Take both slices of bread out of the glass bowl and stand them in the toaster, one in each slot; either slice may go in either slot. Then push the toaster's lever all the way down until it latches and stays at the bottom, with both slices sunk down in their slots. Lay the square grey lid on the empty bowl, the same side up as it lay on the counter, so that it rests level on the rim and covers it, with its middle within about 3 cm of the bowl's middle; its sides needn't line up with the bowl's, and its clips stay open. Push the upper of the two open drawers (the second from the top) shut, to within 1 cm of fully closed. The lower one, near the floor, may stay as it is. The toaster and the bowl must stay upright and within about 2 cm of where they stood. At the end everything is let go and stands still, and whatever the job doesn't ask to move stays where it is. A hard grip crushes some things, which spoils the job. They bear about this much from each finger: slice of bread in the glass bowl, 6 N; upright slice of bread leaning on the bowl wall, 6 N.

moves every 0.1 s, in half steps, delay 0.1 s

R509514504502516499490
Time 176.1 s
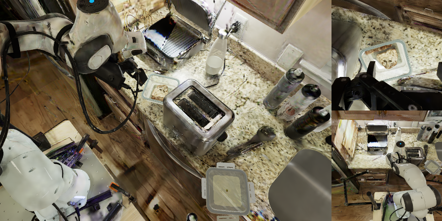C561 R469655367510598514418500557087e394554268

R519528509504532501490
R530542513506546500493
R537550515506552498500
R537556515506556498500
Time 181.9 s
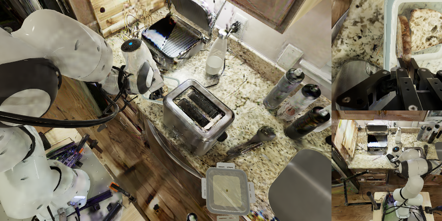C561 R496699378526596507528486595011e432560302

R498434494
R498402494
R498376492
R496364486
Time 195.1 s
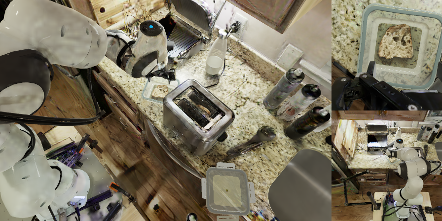C561 R493693389504598517598499483087e432560304

R493570506508516506500
R494572508507514504500
R494560508507512504500
R496554507505508503500
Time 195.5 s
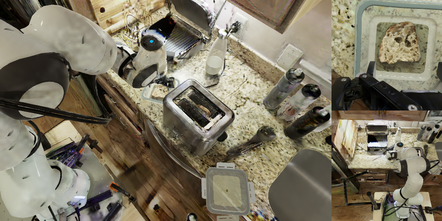C561 R492703389504598519597501478087e437564307

R496544507503506503500
R498538507503506503500
R498532507e507514527
R500526506e503512526
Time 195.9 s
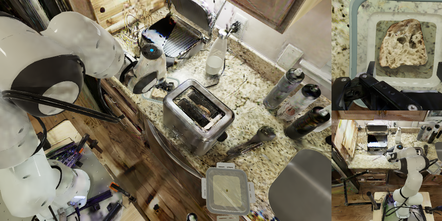C561 R492709388503598520597501475087e440566310

R498522509
R499518511
R500518508
R504520507
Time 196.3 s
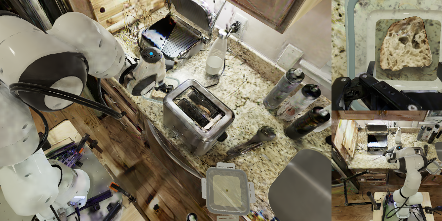C561 R492712389504598520597502474087e440568312

R504516507
R504510507
R503504510
R503500512
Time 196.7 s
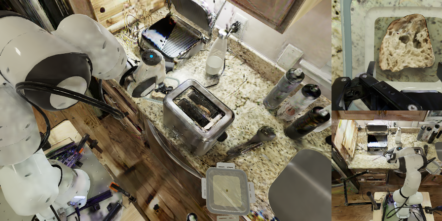C561 R492713388504598520597502474087e441568313

R503500512
R503500512
R503500510
R502500506
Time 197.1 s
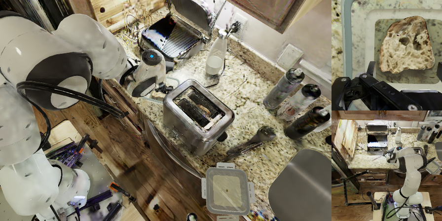C561 R492713389503598521597502475087e441569313

hold
hold
hold
hold
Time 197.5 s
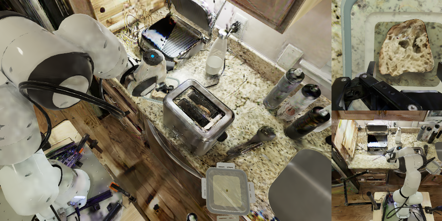C561 R492714390503598521597502475087e442569314

hold
R499508496
R501514496
R501516496
R503518497
R504518499
R504514501
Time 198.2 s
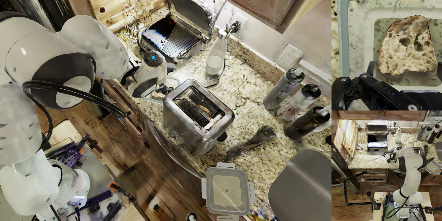C561 R492716389502598520597503475087e443570315

R504514501
R505514503e500508515
R505510503e497506513
R505506505
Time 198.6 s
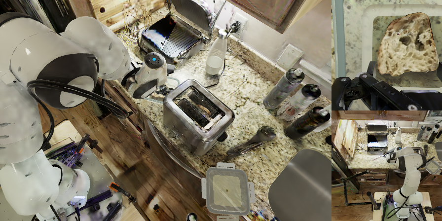C561 R492718388502598520597504475087e443571316

R503502505
R505500503
R504500501
R504500501
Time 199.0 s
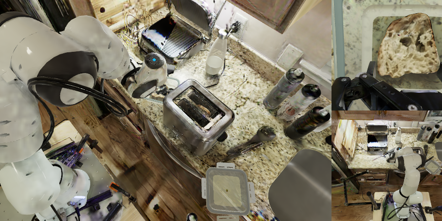C561 R492718389502598520597503475087e443571317

hold
hold
hold
hold
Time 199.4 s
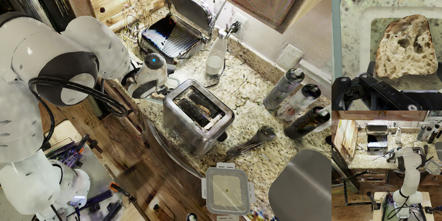C561 R493718389503598521597503475087e443571317

hold
hold
R498500499500502500493
R498500499500502500493
R498500499500500500495
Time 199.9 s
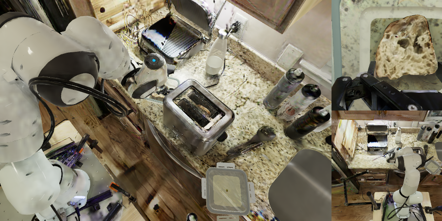C561 R493718389503598521597502475081e443571317

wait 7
R498464499
R498430499
R498396499
R495370495
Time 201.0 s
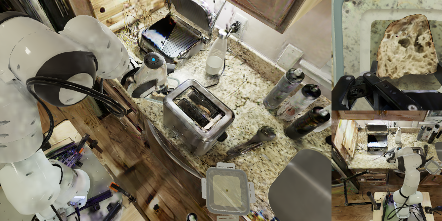C561 R493712390504598522597502475081e439568314

R494358493
R491356490
R492396486
R491436484496504501500
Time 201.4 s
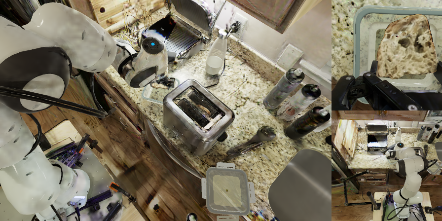C561 R493696391504597522597502476081e433562308

R494470485496504501500
R494490487495504503500
R497494490495504503500
R500492494497504503500
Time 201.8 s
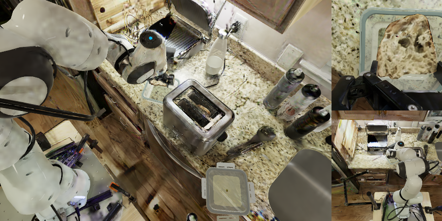C561 R492693389503598522597502476081e430560305

R503490497
R504488499
R502490501
R503494503
